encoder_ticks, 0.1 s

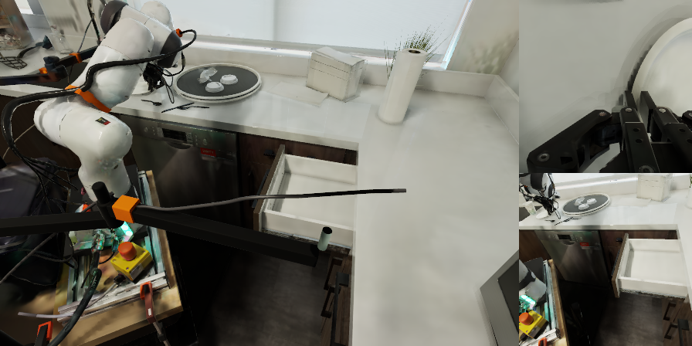R joints 39 54 40 -84 -9 141 25, 192 757 20, -33 34 -88, -62 63 47, 11. Camera 157 -695 615, 30 70 -65, 92 -40 0
2496,2665,2507,1094,1941,3650,2329,11

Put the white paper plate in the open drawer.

2480,2619,2529,1093,1953,3597,2338,0
